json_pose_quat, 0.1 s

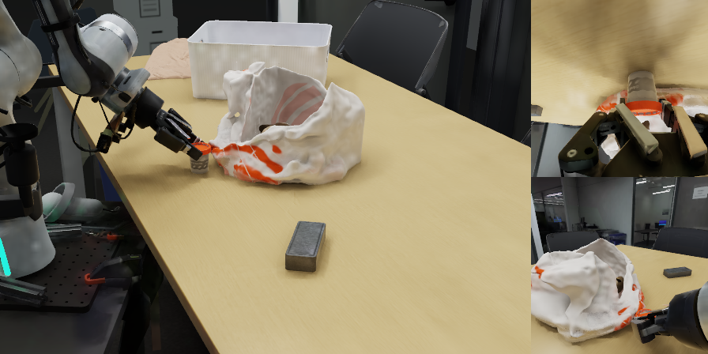R 298 287 48, 77 0 -64, 0 100 0, 51. Camera 471 -1087 591, -2 92 -40, 100 2 0
{"arm": {"position": [0.298, 0.287, 0.048], "rotation": [0.423, -0.002, 0.906, 0.000], "gripper": 0.051}}

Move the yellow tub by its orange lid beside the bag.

{"arm": {"position": [0.298, 0.286, 0.058], "rotation": [0.413, 0.004, 0.911, -0.003], "gripper": 0.011}}
